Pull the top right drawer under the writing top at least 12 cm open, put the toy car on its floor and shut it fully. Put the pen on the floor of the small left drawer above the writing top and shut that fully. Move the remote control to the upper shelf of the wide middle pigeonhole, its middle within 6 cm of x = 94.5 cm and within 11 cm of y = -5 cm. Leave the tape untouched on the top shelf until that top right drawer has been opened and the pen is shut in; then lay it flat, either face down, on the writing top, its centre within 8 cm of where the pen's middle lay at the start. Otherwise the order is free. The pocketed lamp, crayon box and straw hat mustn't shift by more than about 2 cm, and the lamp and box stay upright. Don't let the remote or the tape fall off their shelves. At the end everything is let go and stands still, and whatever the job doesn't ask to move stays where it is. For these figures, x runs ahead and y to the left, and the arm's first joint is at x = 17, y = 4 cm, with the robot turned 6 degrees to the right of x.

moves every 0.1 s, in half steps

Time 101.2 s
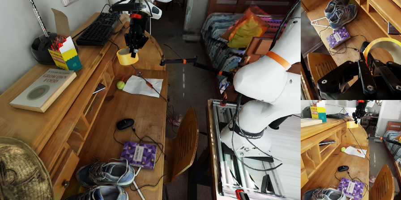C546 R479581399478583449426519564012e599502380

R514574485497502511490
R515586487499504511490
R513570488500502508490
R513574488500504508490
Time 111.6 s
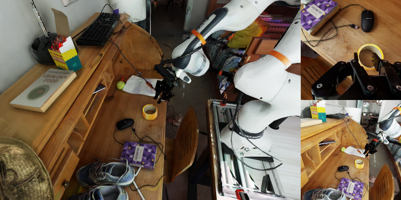C546 R508645393451582471449500586035e613509390

done
